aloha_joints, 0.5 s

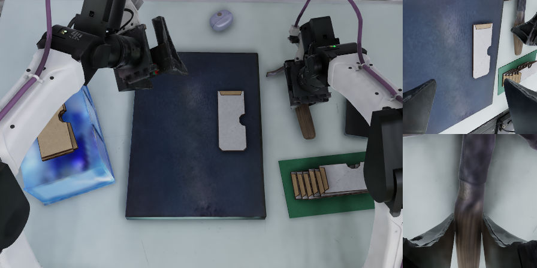R joints 11 126 93 -38 0 2, 449 -220 17, 32 6 -95, 15 -99 -1, 31. L joints -18 109 95 -39 20 -34, 420 84 175, 42 -51 -75, 3 -82 57, 84. Camera -4 2 880, 39 1 -92, 2 -100 0
[-0.322, 1.909, 1.650, -0.687, 0.356, -0.597, 0.98, 0.189, 2.192, 1.615, -0.670, -0.001, 0.032, 0.36]

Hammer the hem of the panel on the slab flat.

[-0.322, 1.909, 1.650, -0.687, 0.356, -0.597, 0.98, 0.191, 2.191, 1.615, -0.679, 0.009, 0.033, 0.76]
